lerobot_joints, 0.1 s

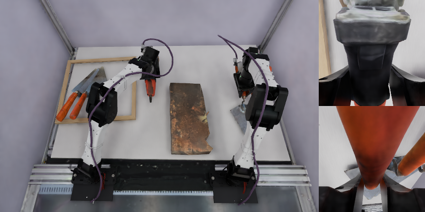R joints -10 120 100 -62 6 -16, 396 -396 72, 11 -12 -99, 10 -99 13, 26. L joints -28 132 112 -34 -16 -28, 514 70 67, 62 -2 -79, 7 -99 8, 55. Camera -142 -19 964, 46 4 -88, 2 -100 -3
{"right_j1.pos": -10.1, "right_j2.pos": 120.2, "right_j3.pos": 100.4, "right_j4.pos": -62.1, "right_j5.pos": 5.8, "right_j6.pos": -15.9, "right_grip.pos": 29, "left_j1.pos": -27.8, "left_j2.pos": 132.3, "left_j3.pos": 112.1, "left_j4.pos": -34.4, "left_j5.pos": -15.8, "left_j6.pos": -28.5, "left_grip.pos": 62}

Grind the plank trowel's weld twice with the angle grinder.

{"right_j1.pos": -10.1, "right_j2.pos": 120.8, "right_j3.pos": 99.5, "right_j4.pos": -61.3, "right_j5.pos": 5.7, "right_j6.pos": -15.9, "right_grip.pos": 0, "left_j1.pos": -27.3, "left_j2.pos": 135.6, "left_j3.pos": 112.4, "left_j4.pos": -35.4, "left_j5.pos": -13.5, "left_j6.pos": -28.2, "left_grip.pos": 17}
